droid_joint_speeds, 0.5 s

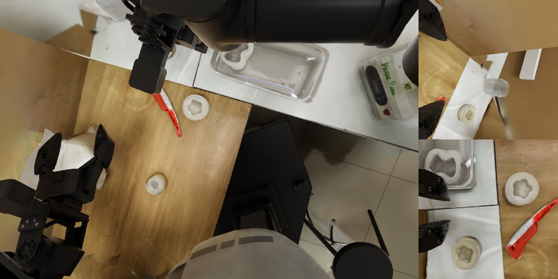R joints -74 -26 90 -90 15 16 81, 461 -49 99, 0 1 -100, 65 76 0, 31. L joints 24 23 19 -158 62 73 32, 367 221 197, 79 -13 -60, -17 -99 -1, 92. Camera 281 -103 700, -6 15 -99, -35 -93 -12

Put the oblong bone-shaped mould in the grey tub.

[-0.01, 0.20, 0.01, 0.30, -0.02, -0.18, -0.02, 0.66, 0.00, 0.00, 0.00, 0.00, 0.00, 0.00, 0.00, 0.00]
